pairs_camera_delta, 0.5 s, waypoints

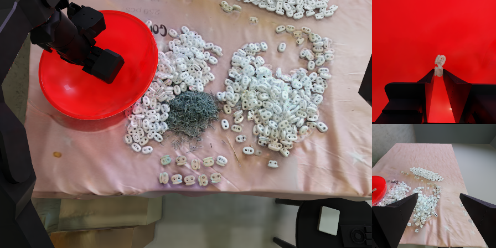R 262 -88 286, 5 -57 82, 100 -2 -7, 86. L -215 -136 614, 8 19 98, 87 47 -16, 14. Camera 555, -7 -27 -96

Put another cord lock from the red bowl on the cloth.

R: position x=+0 y=+0 z=+0 rotation rx=+0.0 ry=+0.0 rz=-0.1 | L: position x=-2 y=-9 z=-28 grip=-7
